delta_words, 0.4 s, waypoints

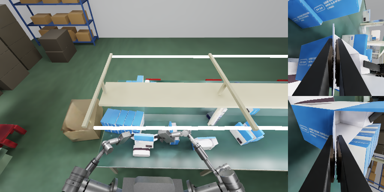R 97 1144 485, -76 63 15, -59 -77 24, 1. L -120 1152 511, 69 54 48, 54 -83 16, 1. Camera 1364, -1 75 66, 100 1 0

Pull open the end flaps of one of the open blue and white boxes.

R right 2 down 66 away 21 tipaway 13 ccw 1 tipright 11 close 1 L right 8 down 62 away 24 tipaway 14 cw 2 tipleft 7 close 1
